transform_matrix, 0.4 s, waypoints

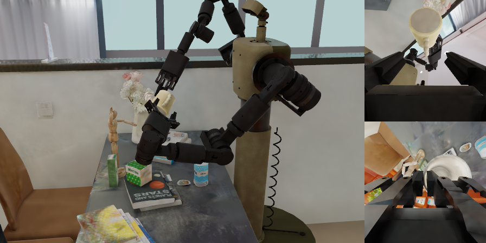R 434 -23 364, 48 30 -82, -79 55 -27, 6. L 416 127 355, -26 -94 20, 76 -8 64, 76. Camera 492 1494 791, -10 -93 -34, -99 10 0
right matrix: -0.376 -0.790 0.484 0.434 -0.780 0.552 0.296 -0.023 -0.501 -0.266 -0.824 0.364; gripper: 0.006
left matrix: 0.591 0.762 -0.265 0.416 -0.320 -0.080 -0.944 0.127 -0.740 0.643 0.197 0.355; gripper: 0.076

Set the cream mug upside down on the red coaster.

right matrix: -0.375 -0.791 0.484 0.434 -0.779 0.552 0.298 -0.024 -0.503 -0.266 -0.823 0.364; gripper: 0.000
left matrix: 0.593 0.761 -0.265 0.403 -0.320 -0.079 -0.944 0.073 -0.739 0.644 0.196 0.370; gripper: 0.077
